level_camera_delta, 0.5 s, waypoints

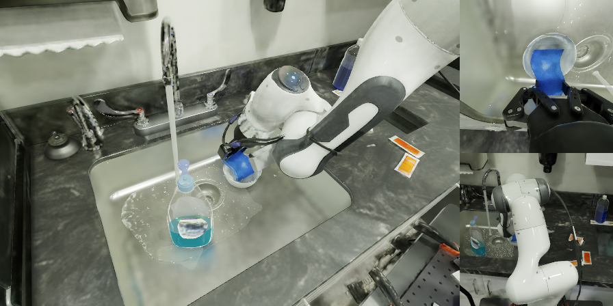R 53 538 532, -23 92 31, -80 0 -60, 61. Camera 467, 6 71 70, 100 -8 0

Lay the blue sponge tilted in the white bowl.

R502498497500499499528
